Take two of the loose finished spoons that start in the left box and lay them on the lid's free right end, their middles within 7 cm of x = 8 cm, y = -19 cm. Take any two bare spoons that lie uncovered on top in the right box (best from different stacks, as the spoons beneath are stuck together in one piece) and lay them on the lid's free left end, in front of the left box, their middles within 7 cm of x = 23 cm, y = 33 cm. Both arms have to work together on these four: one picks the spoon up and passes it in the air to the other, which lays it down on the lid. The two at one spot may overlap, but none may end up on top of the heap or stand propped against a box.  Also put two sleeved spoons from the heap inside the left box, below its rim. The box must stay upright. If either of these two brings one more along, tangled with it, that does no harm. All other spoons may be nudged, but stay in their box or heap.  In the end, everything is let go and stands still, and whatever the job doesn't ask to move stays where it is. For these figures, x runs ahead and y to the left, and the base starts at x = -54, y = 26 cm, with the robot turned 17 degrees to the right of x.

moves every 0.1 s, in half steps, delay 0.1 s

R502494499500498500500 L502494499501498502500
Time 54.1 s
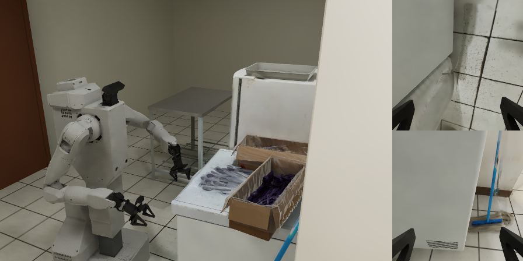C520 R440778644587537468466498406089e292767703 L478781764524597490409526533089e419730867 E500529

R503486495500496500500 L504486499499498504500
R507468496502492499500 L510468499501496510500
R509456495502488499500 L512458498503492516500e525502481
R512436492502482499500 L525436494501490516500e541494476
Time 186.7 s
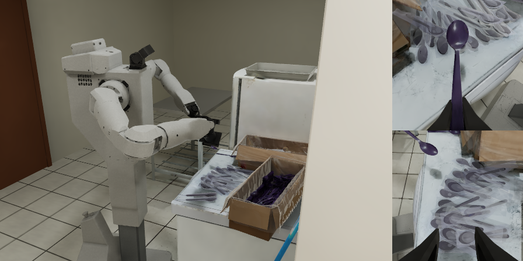C520 R524675661525574563592502461037e447628539 L516699734541566437416500446010e432612842 E506555

R500490494 L504532550502476502491
R498492494 L513534557500468500491
R498492494 L510526545500474500491
R498492494 L504532548500474502491
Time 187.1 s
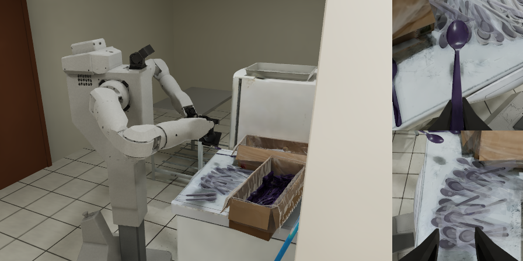C520 R524675660525574563592502461037e446627539 L517707744551567446427500431010e430611842 E506555

R498490494 L512534555500468498491
R498490494 L509526543500476498491
R498490494 L508534546500476502491
R498490494 L518536549500470500491
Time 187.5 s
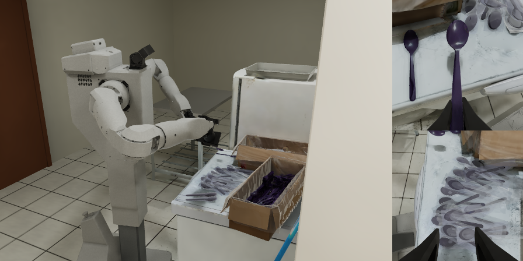C520 R524674659525574563592502461037e445627538 L519713753560567456441500419010e430612842 E506555

R497490492 L531542532500474500491
R497490490 L535546505498484500491
R497490490 L544542478498494500491
R497490492 L552540470
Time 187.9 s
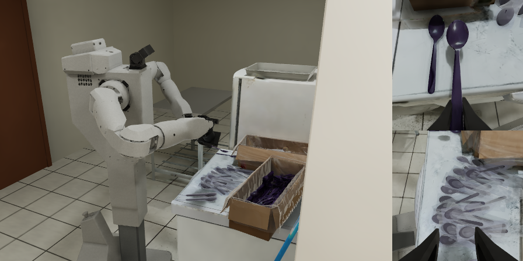C520 R523674658525574563592502461037e443626537 L526722758566567465453500412010e434618841 E506555

R497490492 L548534470
R497490492 L546526472
R497488490 L531516482
R497490490 L519510488
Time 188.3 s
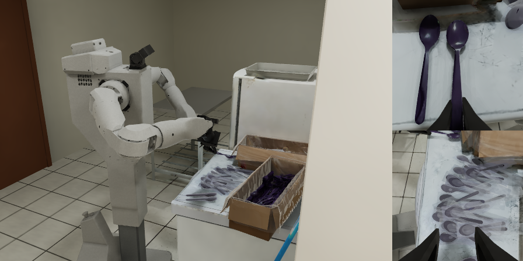C520 R522673656525574563592502461037e442626536 L534729753565567464453500412010e440626839 E506555

R497488490 L510502495500500498514
R497490492 L506498500500500498514
R495490492 L504496502500498498513
R497490492 L502496500
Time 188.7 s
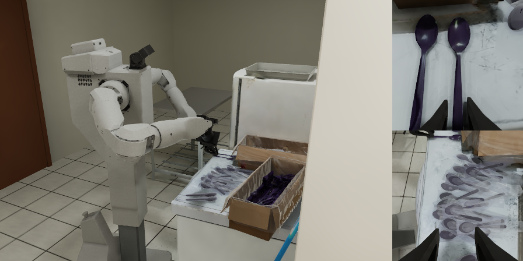C520 R522672654525574563592502461037e440625535 L535730753565567464453499412022e442628838 E506555

R497490492 L494488502
R497490492 L489482507
R495488492 L473464514
R495488492 L460448527
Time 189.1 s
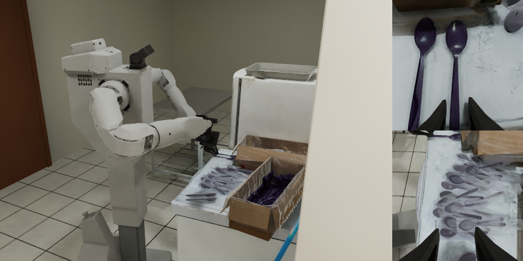C520 R521672653525573563592502461037e439625535 L533727752566566464452499412023e440626839 E506555

R500490494 L472458524
R500492494 L479452518502498500508
R498492494 L478442506500500500508
R498492494 L478442500498500500505
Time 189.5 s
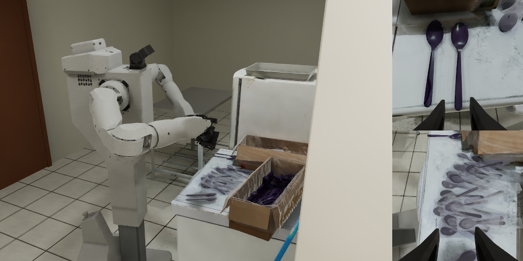C520 R521671652525573563592502461037e438624534 L526718754565566464452499412029e434618841 E506555

R498492494 L491446509500498500508
R500492496 L494456504502498500508
R500492498 L494458498502500498505
R500492498 L496464498
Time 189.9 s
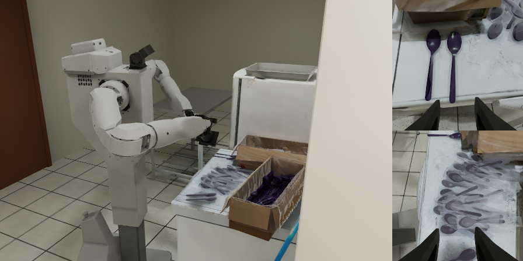C520 R520671651525573563592502461037e437624534 L524710754566566464452499412036e431612842 E506555

R500492498 L498472502
R498492498 L498478502e498476500
R498494498 L498480500e500478500
R500494498 L490488503
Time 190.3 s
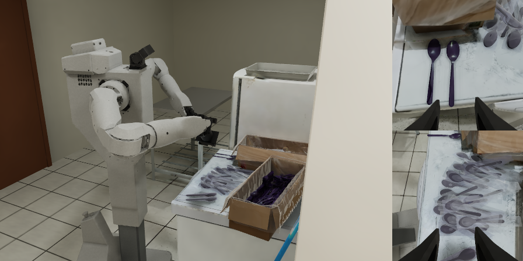C520 R520670651525573563592502461037e437624533 L526703754567564464452501412036e429609842 E506555

R500494498 L484494505
R500494498 L492486505
R500496498 L496486502
L498492504
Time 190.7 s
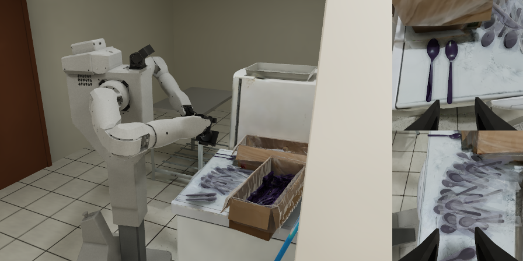C520 R520670650525573563592502461037e436624533 L523703754566566464452500412036e429607842 E506555

L500494504
L500494504
L502494504
L502494502
L502494502
L500494502
L500496500
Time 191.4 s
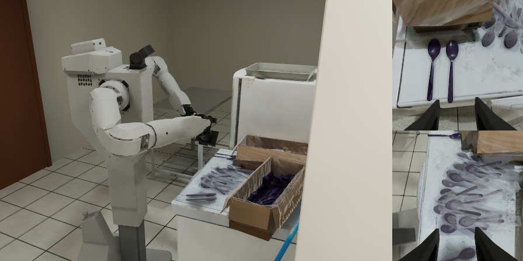C520 R520670650525573563592502461037e436624533 L523703754566566464453500412036e428606842 E506555

hold
hold
hold
hold
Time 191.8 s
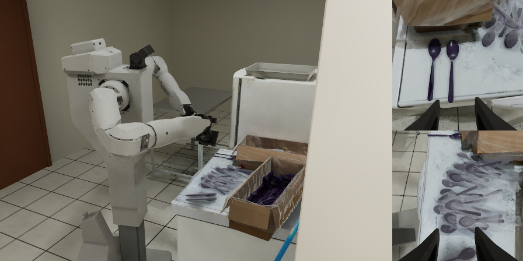C520 R520670650525573563592502461037e436624533 L523703754566566465453500412036e428606842 E506555

hold
hold
hold
hold
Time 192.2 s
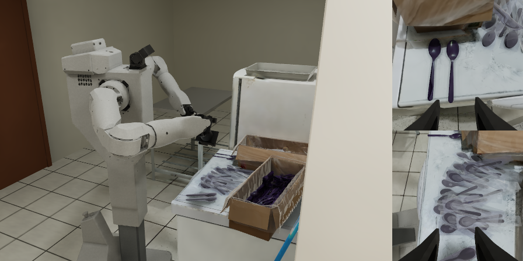C520 R520670650525573563592502461037e436624533 L523703754566566465453500412036e428606842 E506555

hold
hold
hold
hold
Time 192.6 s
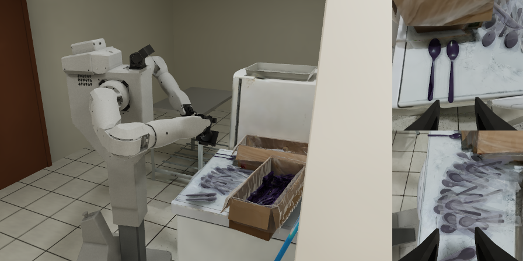C520 R520670650525573563592502461037e436624533 L523703754566566465453500412036e428606842 E506555

hold
hold
L500496500
L500496500
done
